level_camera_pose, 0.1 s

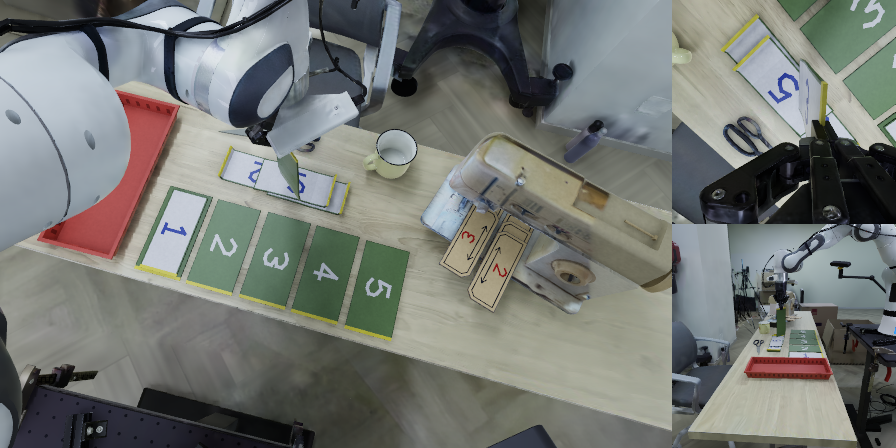R -51 667 388, 1 100 -1, -83 0 -56, 3. Camera 910, 6 94 33, 100 -6 0
R487667347501600499417500444003

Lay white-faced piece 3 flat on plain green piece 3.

R488666345501600499427500431000
